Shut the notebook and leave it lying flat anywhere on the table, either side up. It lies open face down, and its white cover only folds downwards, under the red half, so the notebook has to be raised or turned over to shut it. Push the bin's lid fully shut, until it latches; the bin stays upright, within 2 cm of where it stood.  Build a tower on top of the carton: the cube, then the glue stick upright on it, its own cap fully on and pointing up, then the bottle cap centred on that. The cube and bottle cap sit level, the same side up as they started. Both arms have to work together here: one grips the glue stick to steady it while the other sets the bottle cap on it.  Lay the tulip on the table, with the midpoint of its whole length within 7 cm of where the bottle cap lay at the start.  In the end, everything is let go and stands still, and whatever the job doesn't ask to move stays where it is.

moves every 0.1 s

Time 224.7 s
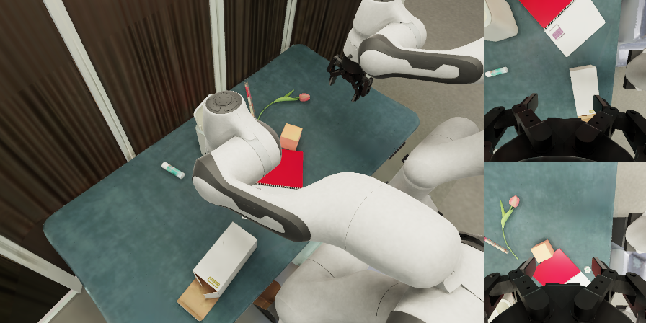C559 R581697434498600503567504426085e662616344 L490701348498600498566500425085e570615261

R494510501500498500500 L487501500500500500460
R487520503500495500500 L474502500500500500460
R475539505499490499500 L450504502500500500460
R466557506498486498500 L429507504499501499460
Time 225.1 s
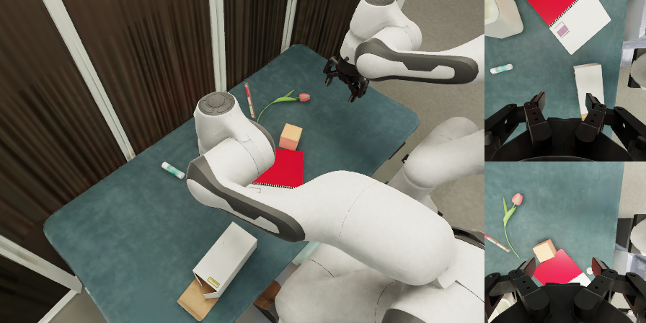C559 R578701435497600504570505429085e660615347 L484700349497600500567502426059e567614264

R458571507497483498500 L417511517498501498460
R454578508497481497500 L412515530497501498460
R452581508497480497500 L420518551497502498460
R451581509497480497500 L430520567496502498464
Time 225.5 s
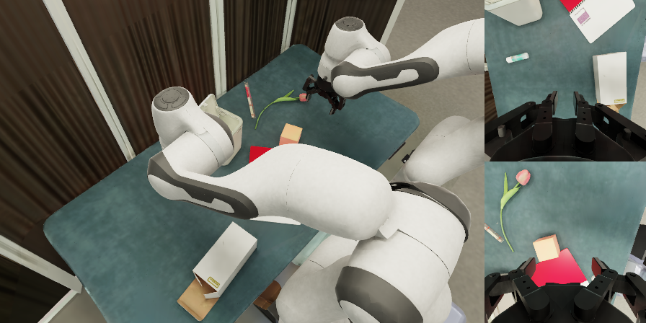C559 R566721437497600503581504442085e647609362 L462702356496600501568504426022e552608279

R450580510497480497500 L443521580496503497474
R450578512497481497500 L454521589497502497483
R456570512497484497500 L461520595499501497493
R463563511498487498500 L465519596
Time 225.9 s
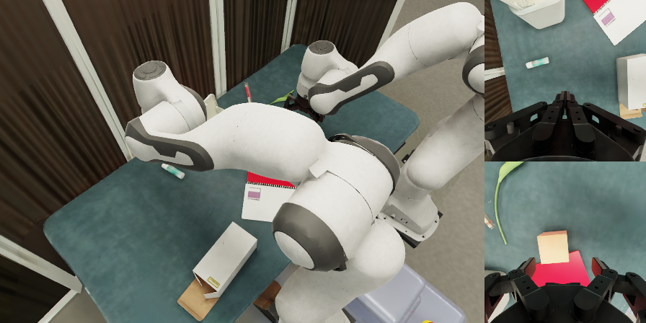C559 R554742439499600501590502456085e628608379 L449706379497600500565502424001e533610299

R475552509498490498500 L465518595
R483543507499493499500 L465518594499498497500
R490528505500495499500 L471519594498498497499
R493516504500496499500 L476521595498498496499
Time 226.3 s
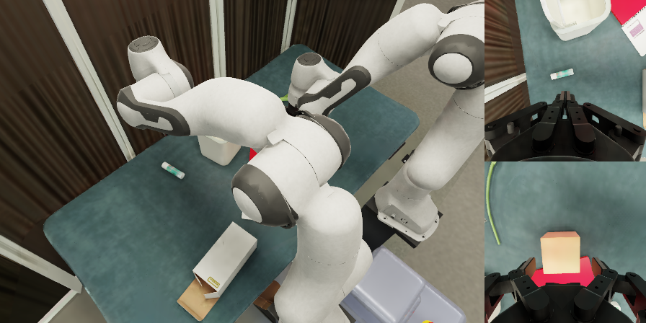C559 R550753440500600499592500460085e617612388 L440710405496600501565503424001e520618317

R495507503500497499500 L493523594498498496499
R495503503 L507525593499498497499
R496503502 L527526586499498497499
R497504501 L542526578499498497499
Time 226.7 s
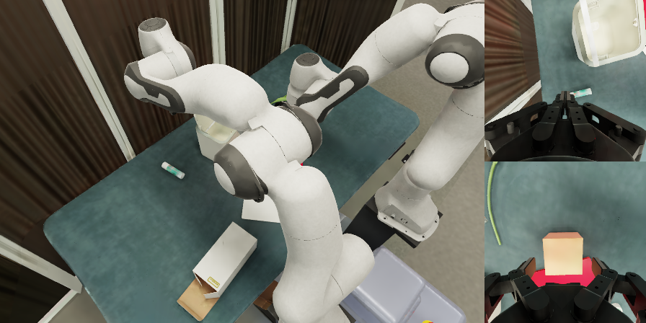C559 R549754441500600500592500461085e616612389 L444716431498600501565502424001e513630333

R498504500 L545522562498498498499
R499504500 L543519549498498498499
R499502501 L537511521
L533505499
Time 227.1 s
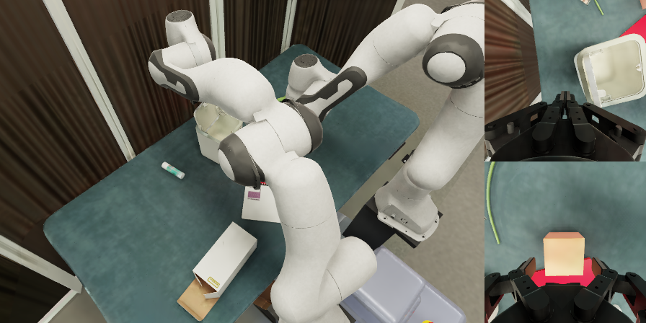C559 R548755440501600500593499462085e615613389 L459721445500600501565501424001e515636340

L532499481
L536495471
L541495465
L546498462
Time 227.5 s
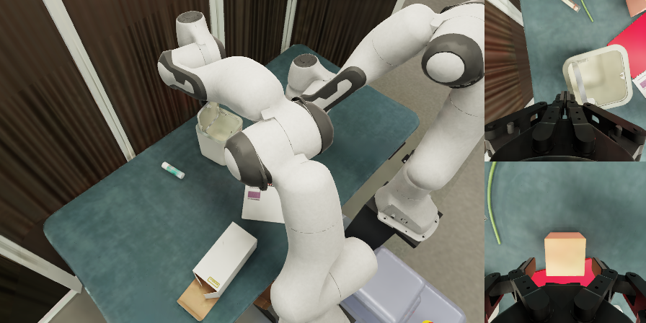C559 R548755441500600500593499463085e615613390 L467720442500600500565500424001e519631336

L547508461
L546517462
L540529465
L534537468
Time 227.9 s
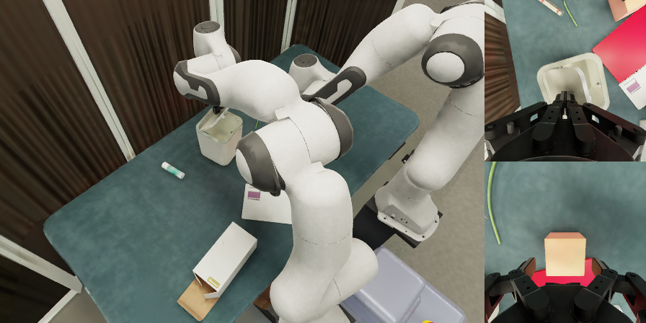C559 R548755441500600500593499463085e615613390 L479724435501600500565500424001e524624330

L525538474
L517536479
L510526485
L506518488
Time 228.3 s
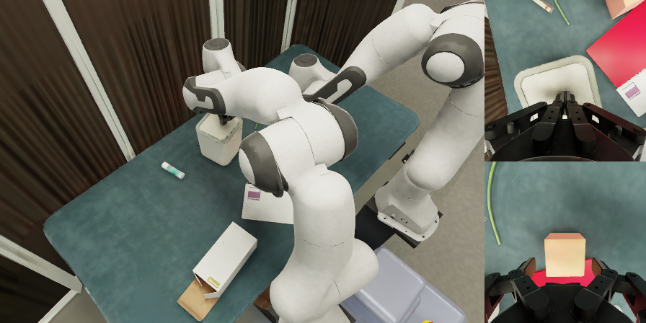C559 R548755441501600500593499462085e615613390 L484733431501600501565500424001e526623329

L504513490
L503511492
L503512492
L503512492
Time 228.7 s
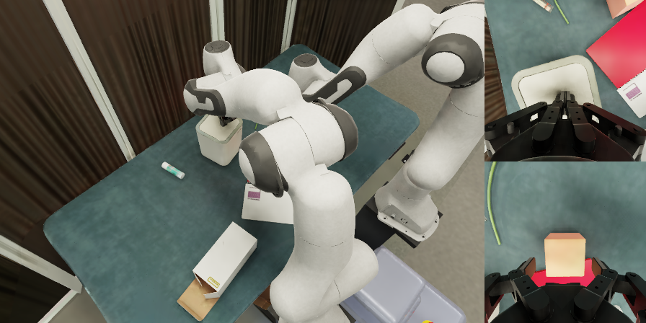C559 R548755441501600500593499462085e615613390 L484734431500600501566501424001e526623329

L503512492
L503511492
L503511492
L503511492
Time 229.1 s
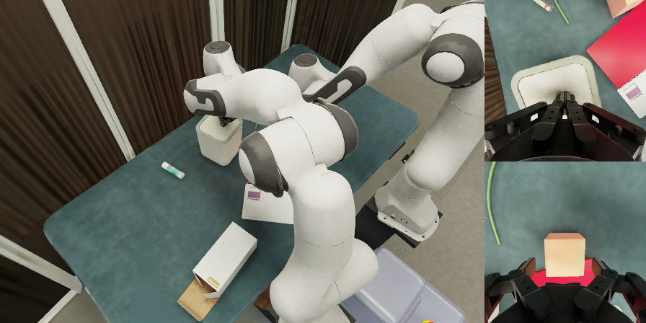C559 R548755441501600500593499462085e615613390 L484734431500600501566501425001e526623329

L503511492
L503510492
L503510492
L503510492
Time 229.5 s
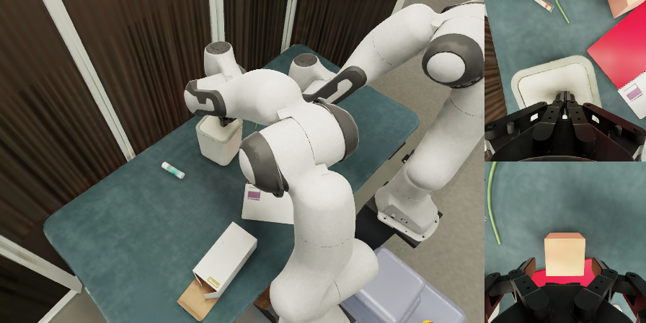C559 R548755441501600500593499462085e615613390 L484734431500600502566501425001e526622329

L503510492
L503510492
L503510492
L503510492
L503510492
R501507499 L503501492
R502513500 L503492492
R501519500 L501478486
R500524501 L499465479
R497527502 L491463456
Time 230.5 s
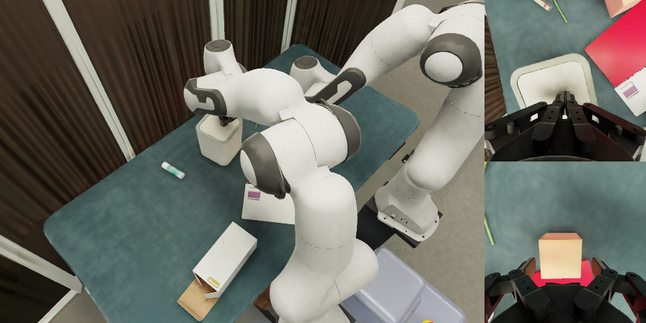C559 R550757440502600499593498463085e614613391 L484731428500600500566500425001e527621326

R496528503 L484465435
R495525503 L479472417
R495522504 L478477407
R494517504 L480480405
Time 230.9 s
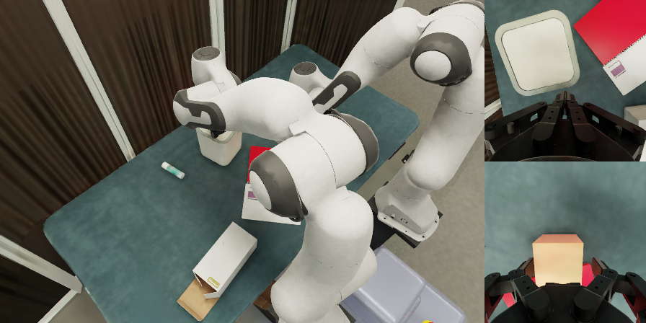C559 R550763440502600499593498463085e611615393 L476725408499600498568499427001e531614314

R494513504 L482481407501503499499
R493510504502500502460 L484481411502503499499
R493508505502500502460 L484481413503503499499
R493507504501500502460 L484481415504503500499
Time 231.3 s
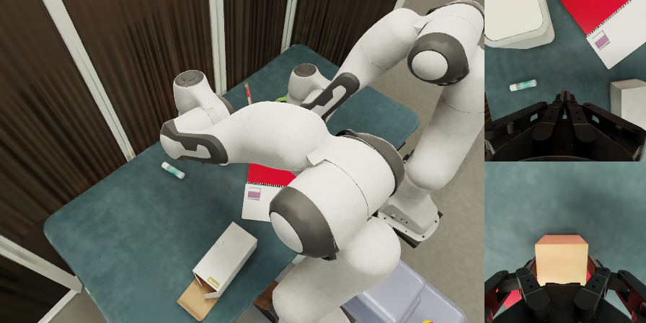C559 R550764440502600499593498464067e610615394 L469721381500600497568498427001e537609298

R494507504501501502460 L483481415504503500499
R494508503501501502460 L483481415503503500499
R495508503501501501460 L482481415503503501499
R496498502500501501460 L482481415502503501499
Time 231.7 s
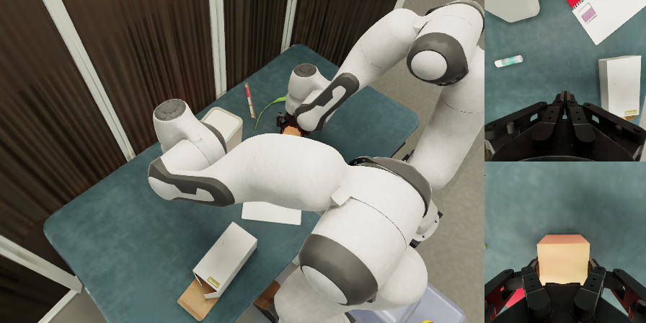C559 R549764440501600500593499464062e610616394 L462718356500600499568499427001e544608285

R497489502 L483481415501503500499
R490477488 L484481415501504500499
R485466474 L483481416501504500499
R475462450 L484482419501504500499
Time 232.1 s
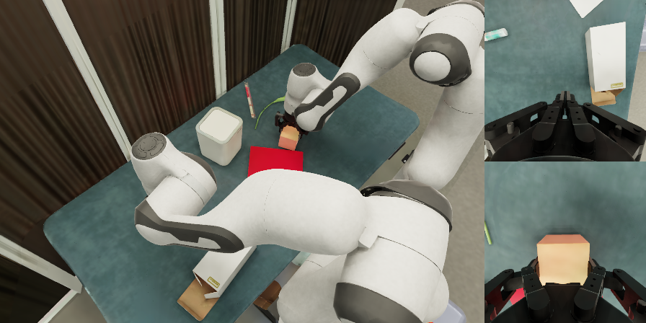C559 R547761438500600501593500464062e611615392 L455714330499600499568500427001e551608275

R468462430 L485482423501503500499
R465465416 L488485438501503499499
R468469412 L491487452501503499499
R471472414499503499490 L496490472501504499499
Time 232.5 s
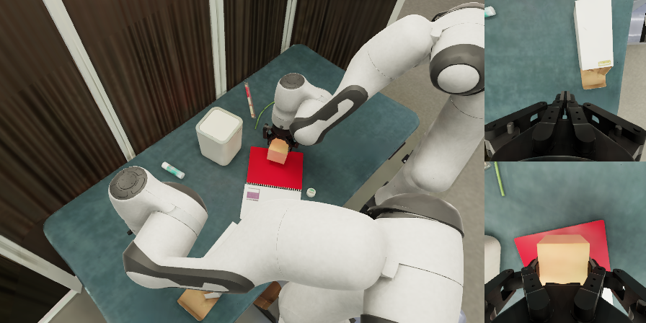C559 R534753416499600501594501466062e613612383 L450712312499600500568500427001e556610270

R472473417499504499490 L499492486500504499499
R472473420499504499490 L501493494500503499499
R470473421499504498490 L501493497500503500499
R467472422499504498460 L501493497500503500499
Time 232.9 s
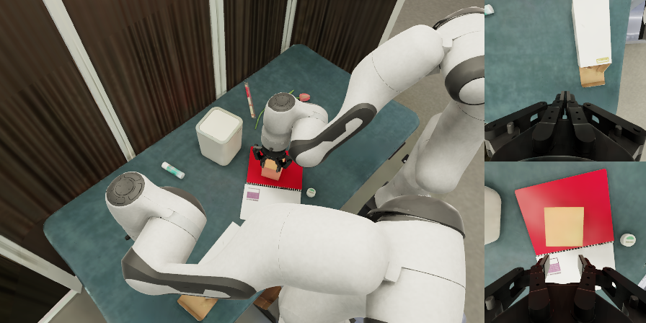C559 R524747391499600501594501466040e614611377 L450711310499600500568501427001e556610269

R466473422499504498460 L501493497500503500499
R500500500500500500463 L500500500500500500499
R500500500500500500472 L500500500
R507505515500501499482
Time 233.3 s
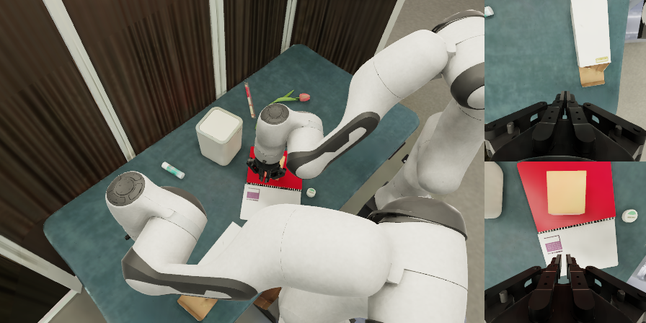C559 R520745381498600500594502465005e614611375 L450711310499600500567501426001e557610269

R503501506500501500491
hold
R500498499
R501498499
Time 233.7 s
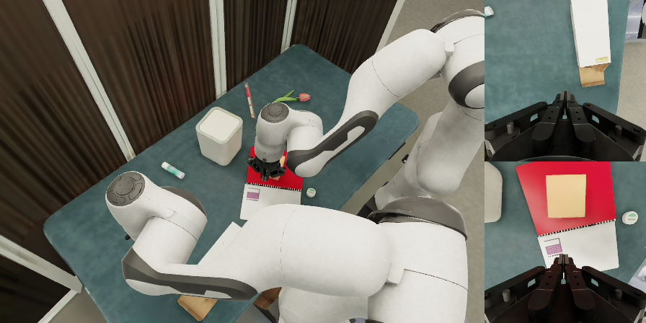C559 R520745382498600500594502465001e613611375 L450711310499600500567501426001e557610269

R501498499
R506498510500499500540
R510499521500499499540
R519500542500499499540
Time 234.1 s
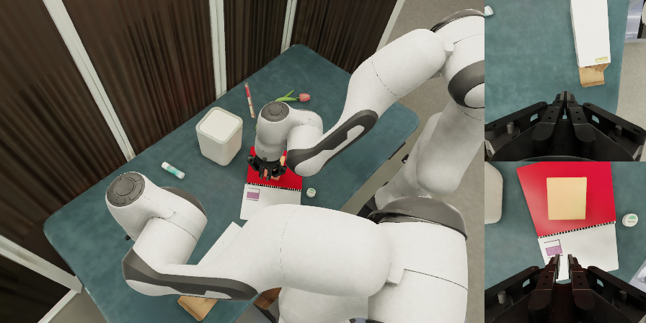C559 R520745384499600500594501466018e614611376 L450711310499600500567501426001e557610269

R526500559500499499540
R528503563500499499540
R528507559500499499540
R520513538500499500540
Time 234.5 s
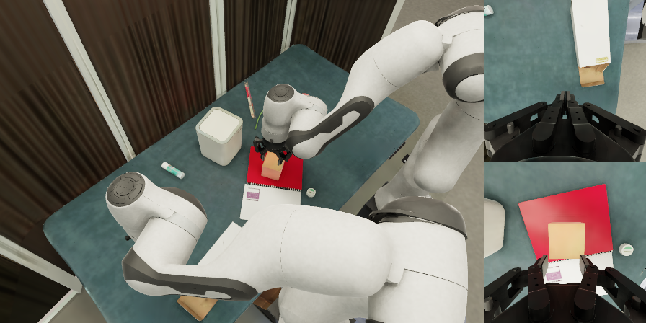C559 R527747402500600501594500466053e615611379 L450711310499600500568501426001e557610269

R513518520500499500537
R506515506500499500528
R503511501499499500519
R501506501500499500510
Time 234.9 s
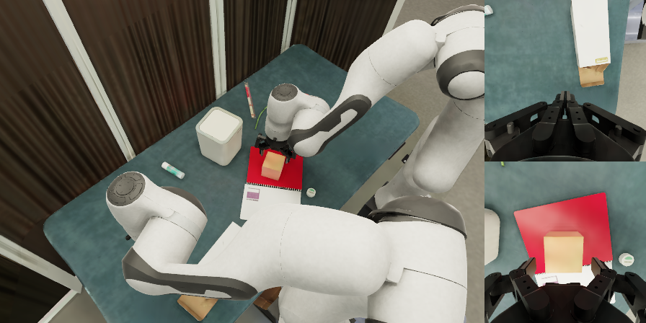C559 R529751405500600500594500466084e613612380 L450711310500600500568500426001e557610269

R500502502
R500501502
hold
hold
R501501502
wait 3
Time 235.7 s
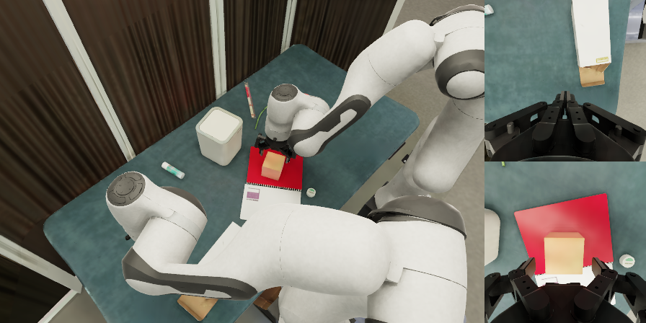C559 R529752406500600501594500467085e613612381 L450711310499600500568501427001e557610269

hold
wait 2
R500506500
R500512500
R501519500
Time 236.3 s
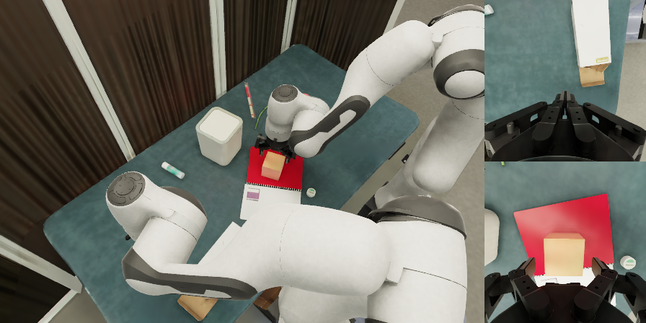C559 R530753406500600501595501468085e612612382 L450711310499600500568501427001e557610269

R500523500
R500523500
R499522499
R498518499
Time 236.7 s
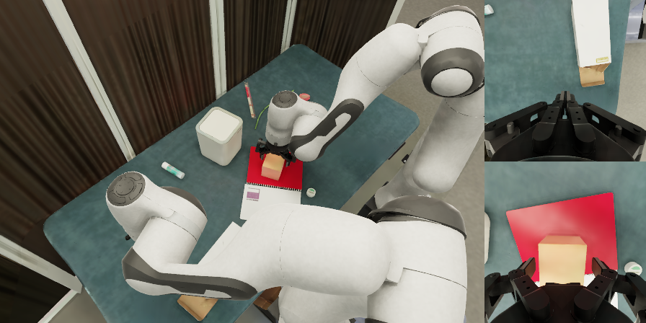C559 R530760406500600500595500469085e608614384 L450711310499600500568501427001e557610269

R497514499
R497509498500503500500
R496506498500503500500
R496502499500503500460
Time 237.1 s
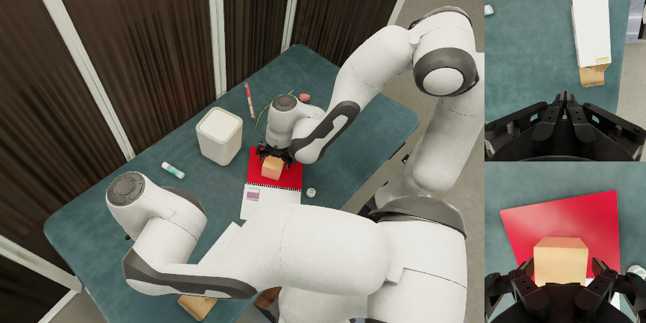C559 R531763406500600500595500470083e605615386 L450711310499600500568501427001e557610269

R496501499500503500460
R496500499500503500460
R496499499500503500460
R496500499500503500460
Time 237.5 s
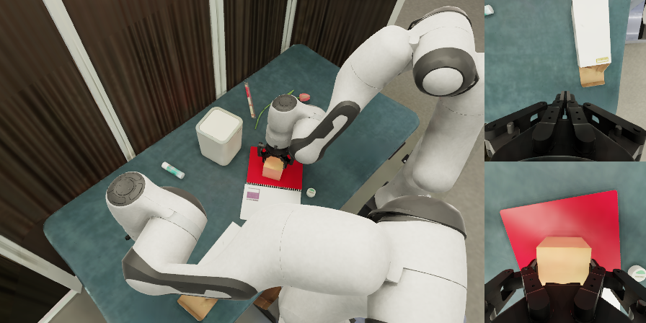C559 R531763406500600500595500470063e605615386 L450711310499600500568501427001e557610269

R496500499500503500460
R496491499500503500460
R496481499
R491469485500502500490
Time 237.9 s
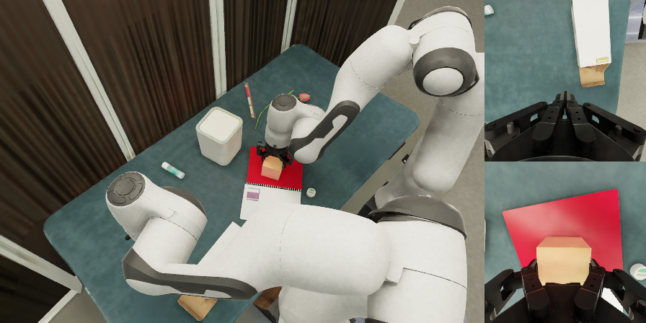C559 R529762406499600500595501468063e606615385 L450711310499600500568501427001e557610269

R487458470500503499490
R479454445500504499490
R473454427499505499490
R470458417499506499490
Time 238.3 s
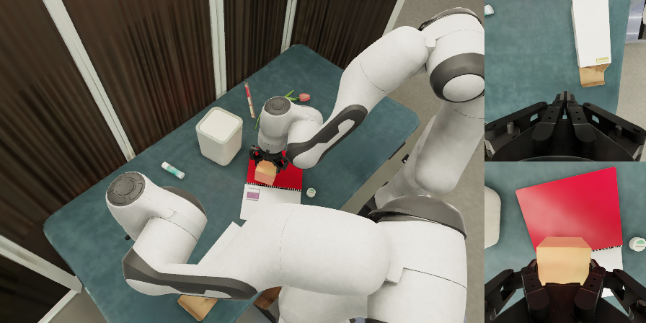C559 R522752392499600502594502465063e609613379 L450711310499600500568501427001e557610269

R470462415498506498490
R470465418498507498490
R469467420498507498490
R468468421498507498490
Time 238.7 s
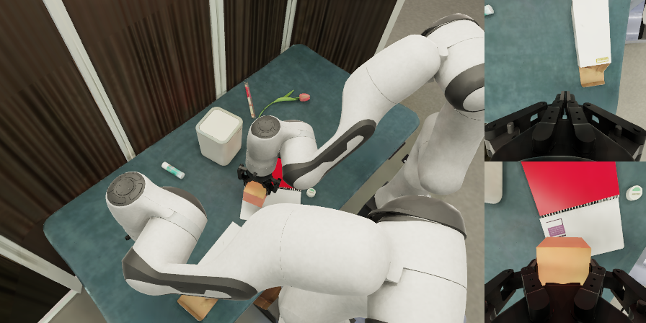C559 R512742367498600501592503461063e609613373 L450711310499600500568501427001e557610269

R466470421498507498490
R465476420499507497490
R463481420499506497490
R464495426500506497490
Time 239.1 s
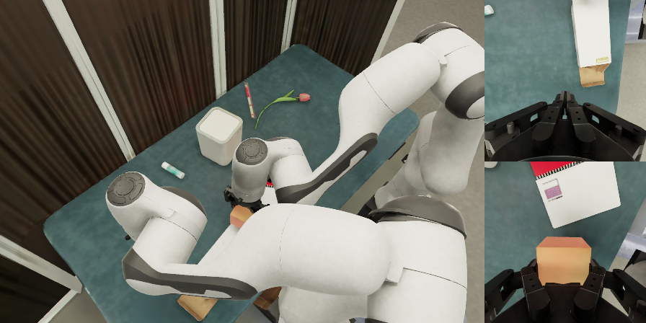C559 R502734342497600500589503455063e604615370 L450711310499600500568501427001e557610269

R466507433500505497490
R474519453500504496490
R482525471500503496490
R489518488500502497490
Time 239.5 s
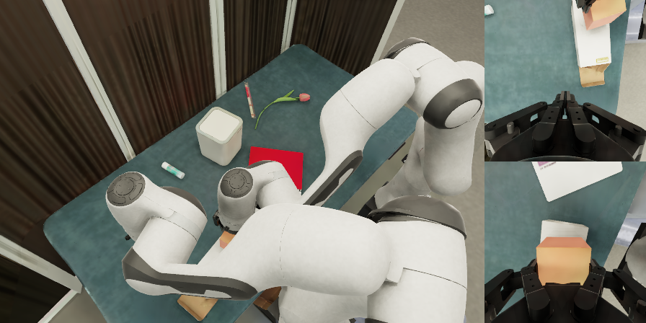C559 R496740327499600500588501452063e594620368 L450711310499600500568501427001e557610269

R493508497
R494499500
R495493500
R497492500
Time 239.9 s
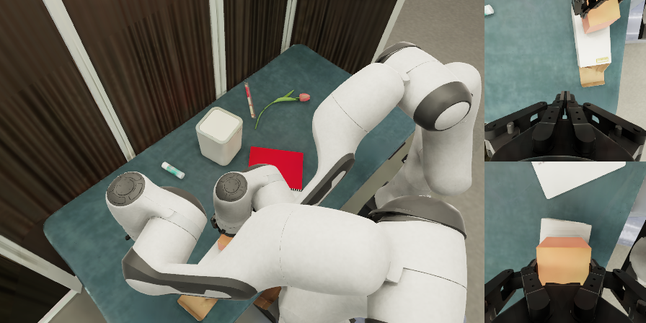C559 R494742327499600500587500451063e591622368 L450711310499600500568501427001e557610269

R499493500
R502496500
R503497500
R503498500
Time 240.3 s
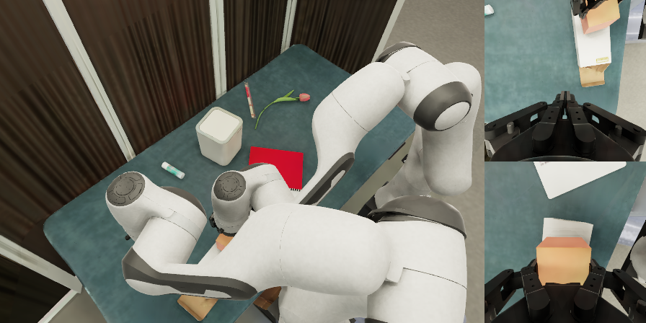C559 R494741327499600500587501451063e591622368 L450711310499600500568501427001e557610269

R503498500
R502499500
R502499500
hold
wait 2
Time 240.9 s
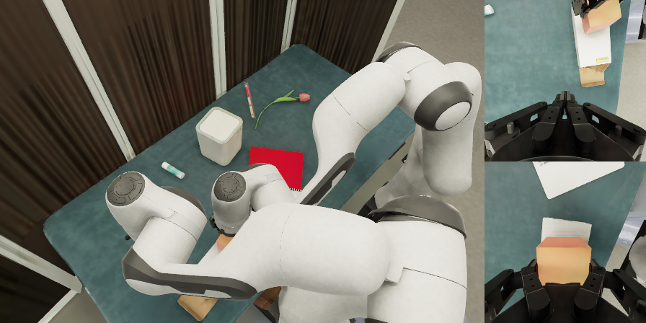C559 R494741327500600500587500451063e591622368 L450711310499600500568501427001e557610269

hold
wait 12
R500503501
R500506502
R499508502
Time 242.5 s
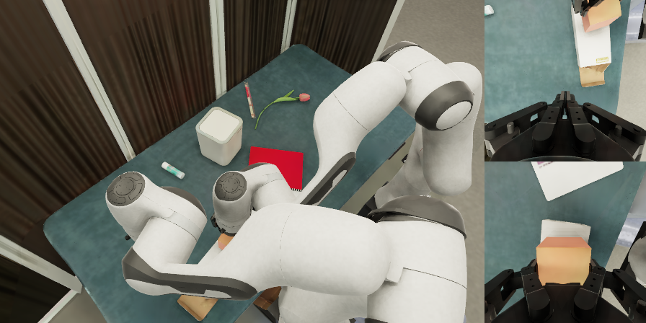C559 R495741328500600501587500451063e591622368 L450711310499600500568501426001e557610269

R498510501
R497510500
R496511499
R495511498
